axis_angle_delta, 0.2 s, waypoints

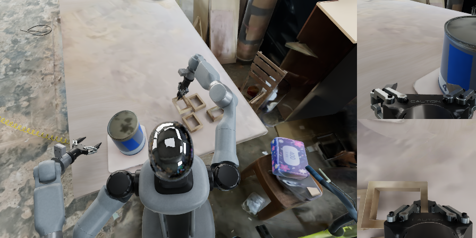R 624 -55 866, -17 39 -90, 93 36 -2, 15. L 301 440 951, 75 -33 -57, -40 -92 1, 101. Camera -190 -9 1937, 52 -3 -86, -7 -100 -1

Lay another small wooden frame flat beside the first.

right position: -0.3 0.4 -1.7; rotation: 0.00 0.02 1.00 4.5; gripper: 0.0
